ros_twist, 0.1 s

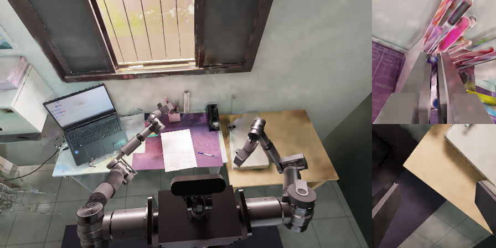R 342 -311 146, 0 0 -100, 66 -75 0, 52. L 779 125 148, 73 -24 -64, 16 -85 51, 3. Camera -159 38 1314, 56 -3 -83, -8 -100 -2

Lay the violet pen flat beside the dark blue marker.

right_twist: {linear: {x: 0.000, y: 0.000, z: 0.000}, angular: {x: 0.00, y: 0.00, z: 0.00}}
right_gripper: {position: 0.051}
left_twist: {linear: {x: 0.008, y: 0.036, z: 0.123}, angular: {x: -0.03, y: -0.03, z: 0.01}}
left_gripper: {position: 0.000}
